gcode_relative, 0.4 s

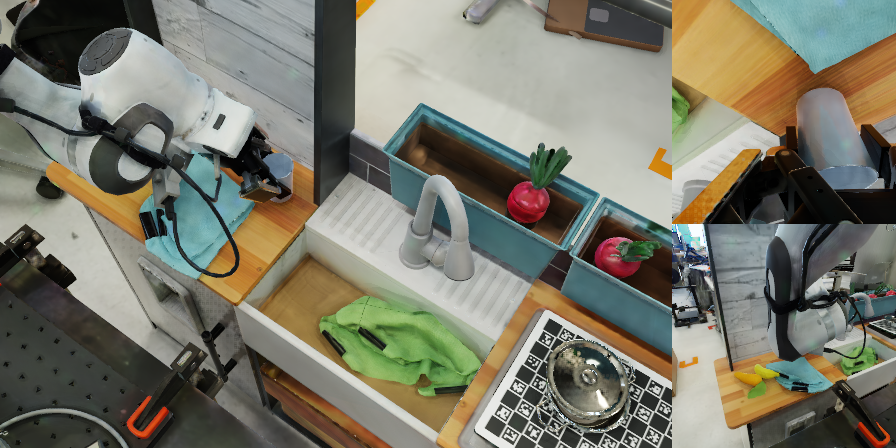R 660 28 40, 39 -33 -86, 65 76 1, 48. Camera 235 -401 876, 42 32 -85, 60 -80 0

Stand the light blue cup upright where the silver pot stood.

G91 G1 X0.0 Y-0.3 Z-0.1 A0.0 B0.0 C0.0 S7.7
